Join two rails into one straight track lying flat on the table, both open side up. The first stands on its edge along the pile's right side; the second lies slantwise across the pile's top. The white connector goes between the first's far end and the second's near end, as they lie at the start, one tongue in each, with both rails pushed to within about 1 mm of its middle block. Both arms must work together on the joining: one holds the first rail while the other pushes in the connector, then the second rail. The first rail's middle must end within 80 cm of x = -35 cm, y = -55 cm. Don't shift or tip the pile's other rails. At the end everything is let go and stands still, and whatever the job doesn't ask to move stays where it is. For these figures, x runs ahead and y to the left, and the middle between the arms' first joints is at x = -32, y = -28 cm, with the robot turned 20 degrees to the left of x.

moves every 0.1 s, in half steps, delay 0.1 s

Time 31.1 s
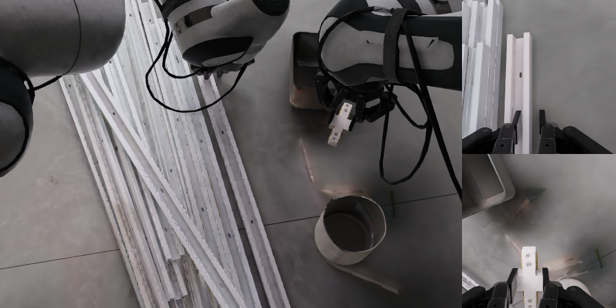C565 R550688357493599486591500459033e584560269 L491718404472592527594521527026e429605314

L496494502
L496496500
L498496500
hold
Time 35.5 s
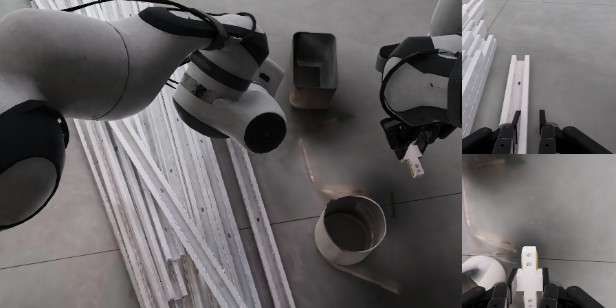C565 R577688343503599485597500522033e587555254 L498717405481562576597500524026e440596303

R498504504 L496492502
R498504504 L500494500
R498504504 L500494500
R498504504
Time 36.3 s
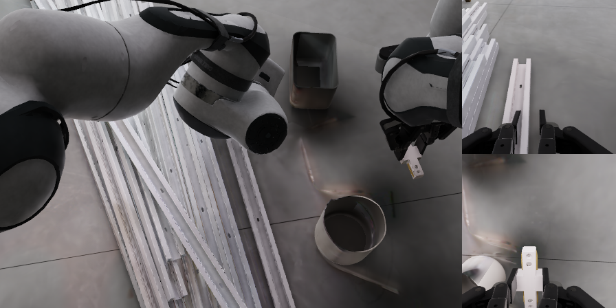C565 R577689342503599485597500522033e587555255 L498716405480561577597501525026e440596303

R498498504
hold
hold
hold
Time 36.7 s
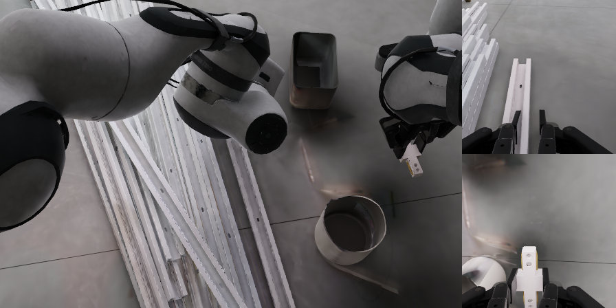C565 R577689343503599485598500522033e587555255 L498716405480561577597501525026e440596303

hold
hold
L500502500500500500474
L500502500500500500474
L500502500500500500477
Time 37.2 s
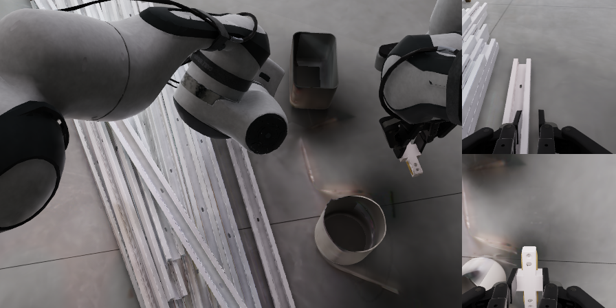C565 R577689343503599485598500522033e587555255 L497715405480561577597501525016e440596302

L504502500498502498491
L504502500498502498491
L504502500498502498491
L504502500
L504502500
L504502500
L504502500
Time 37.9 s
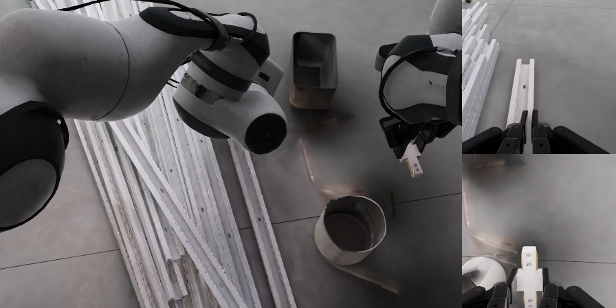C565 R577689343503599485598500522033e587555255 L497715405480561577597501525009e440596302

L504488496502500500491
R498500500 L503476490
R496500500 L506462477504500502491
R496500500 L508448465506500501491
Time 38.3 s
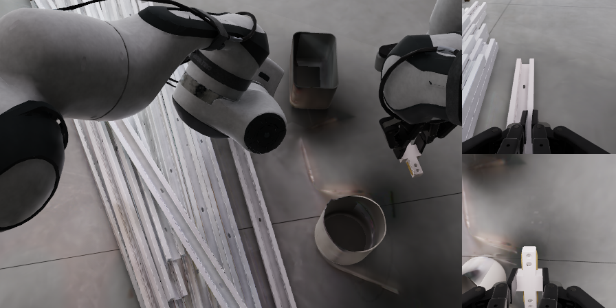C565 R577689343503599484598500522033e587555255 L498715405480561577597500524009e440595302

R494500501 L512440442508500503491
R496500500 L512434424510498503491
R496500500 L508440425511496505491
R496500500 L506440419511496505491
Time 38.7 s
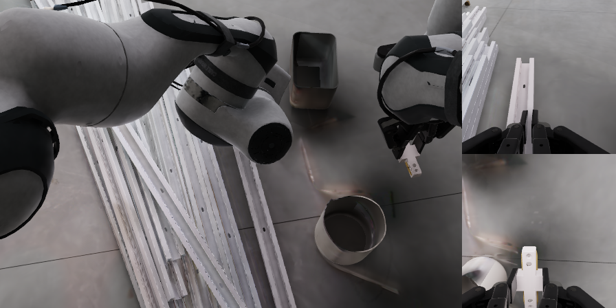C565 R577689343503599484598500522033e587555255 L501710398482560578597499523009e440590298

R496500500 L503440417511496505491
R496500500 L500446426511494505491
R494500501 L500444424511494505491
R494500501 L502444419509494505491
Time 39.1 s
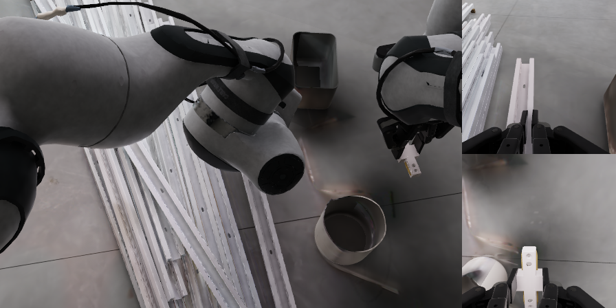C565 R576689343503599484598500522033e587555255 L504704387482557580598499522009e440584292

R496500500 L498448426509494505491
R496500500 L500452420507492505491
L501456411507492505491
R496500500 L499462418504492504491
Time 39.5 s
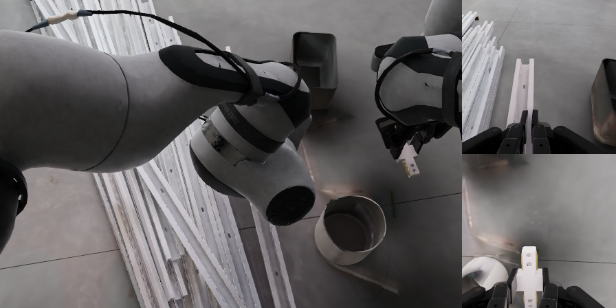C565 R576689343503599485598500522033e587555255 L507698377483554582598499521009e441579286

R496500500 L503468411502492504491
R494500501 L504472407502490504491
R494500501 L505476411502490504491
R494500501 L509478409502492504491
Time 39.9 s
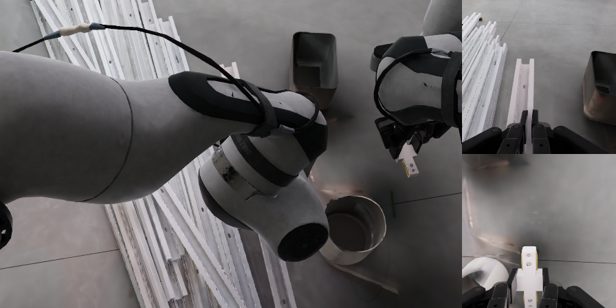C565 R575689343503599485598500522033e586555255 L510696364483553583598499521009e441576281

R492500501 L508482405502492504491
R492500501 L507482409502492502491
R492502501 L508482407502492502491
R492502499 L508482405500492504491
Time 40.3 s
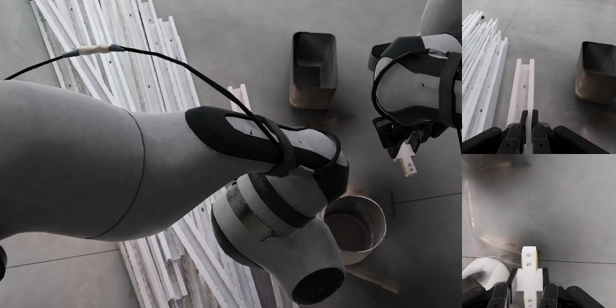C565 R574688343503599485598500522033e586555255 L514696351483553583598499520009e443575276

R492502499 L507482409500492504491
R488502499 L508480407500492504491
R484502500 L508480405502492504491
R484502500 L507482409502492504491
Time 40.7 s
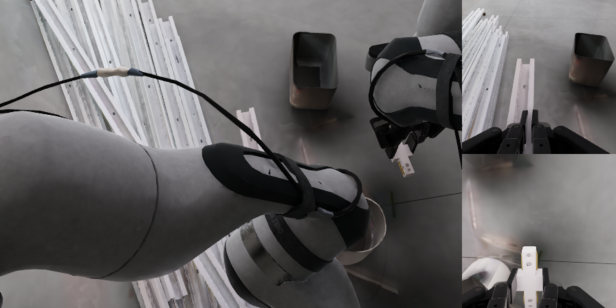C565 R573688343504599485598500522033e586555255 L518696338483553583598499520009e445574272

R466502502 L508482407502492504491
R450502501 L508484405500492504491
R440502502 L509486409500492504491
R424502502 L511488408500492504491
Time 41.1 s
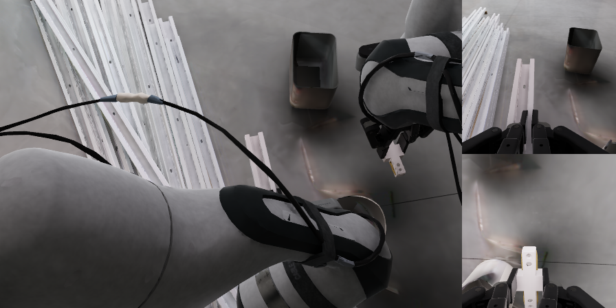C565 R568688343504599485597499522033e585555256 L522695325484553584598499519009e447574268

R414502501 L511490410500492504491
R408502502 L513492412500490504491
R404504502 L514500420498490504491
R402504502 L515510430496490504491
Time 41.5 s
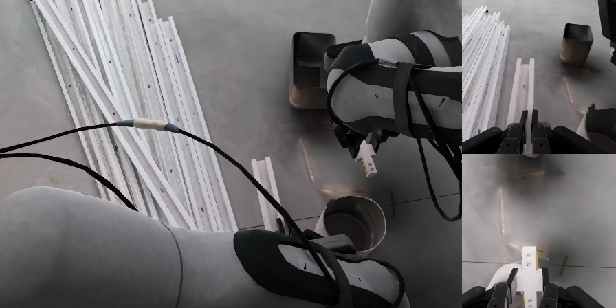C565 R556688343505599486597499523033e583556257 L524694312485552584598499518009e449574264

R406504504 L516520438496490504491
R404504504 L513532448494490505491
R404504504 L511542453494490505491
R406504504 L510544457492488505491
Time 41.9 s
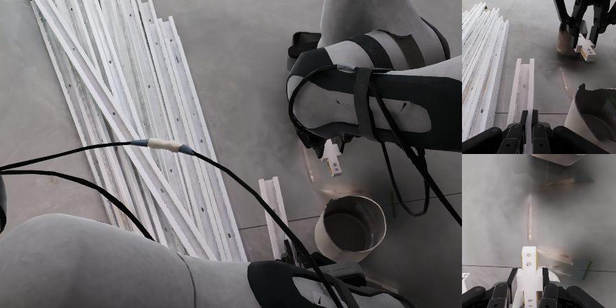C565 R541688343504599486597499522033e581557261 L527696304486553583598498517009e451575261

R406506504 L512546457492488505491
R406506506 L513548454492490503491
R416508507 L512544457492490503491
R428524503 L513550452492490503491
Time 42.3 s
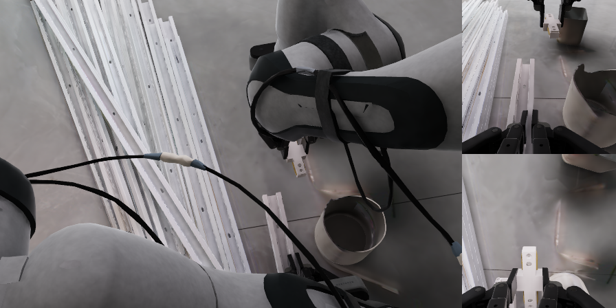C565 R526688343503599485598500522033e578559265 L529702300486556582598499518009e455579262

R438538498 L515554450490490503491
R459560492 L514552456490490503491
R473578489 L510548465490490503491
R489590487 L505540475490490503491e523528492
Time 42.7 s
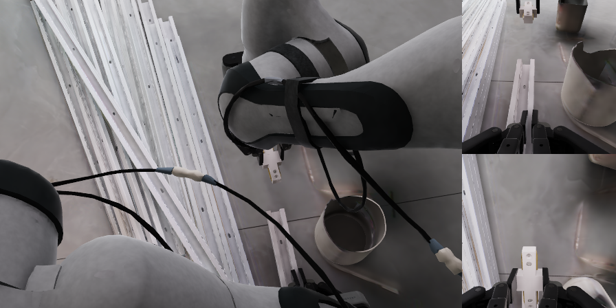C565 R517693341504599484598500522033e575562271 L531709295486558580598499518009e458583261

R498590484 L502532484492490503491e519522492
R507574485 L501520488494490503491
R510562485 L501514488496490502491
R511550489 L499510488496490504491
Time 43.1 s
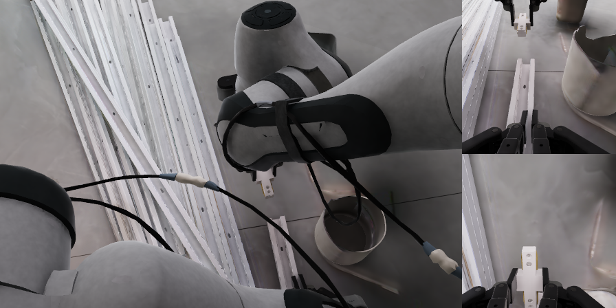C565 R515705339503598483598500522033e574566277 L531713294487560579598499518009e460585261

R511542489 L499510488496490504491
R511536491 L499512488496490504491
R509532491 L499512488496490504491
R510528495 L499512488496490504491
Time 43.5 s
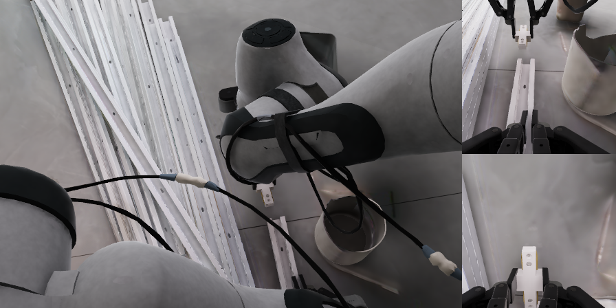C565 R516711337503598483598500522033e573568280 L531713294486560579598499518009e460585261

R510526495 L499514488496490504491
R510522497 L499512488496490504491
R510524497 L501512492498492504491e512512485
R510524499 L499510494498494504491e512510485
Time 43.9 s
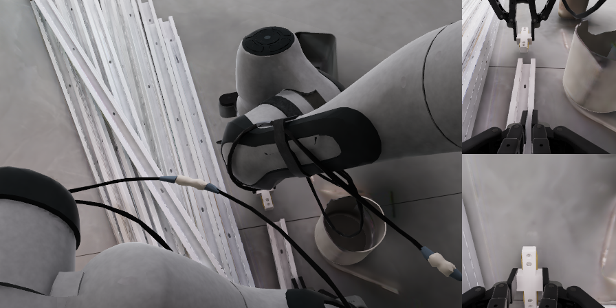C565 R516714337504598483598500522033e572569281 L531715293485561578598499519009e461586261

R508520499 L499508494498494504491
R508514499 L499504494
R508510499 L497502494
R508506499 L497502494
